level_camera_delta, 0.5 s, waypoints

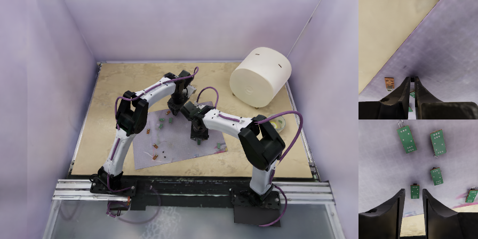R 69 885 388, 5 96 28, 100 -3 -8, 25. L -45 897 541, 8 99 11, 78 1 -63, 5. Camera 915, -3 87 48, 100 3 0

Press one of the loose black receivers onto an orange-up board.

R501455499500500500501 L481463516505508495497
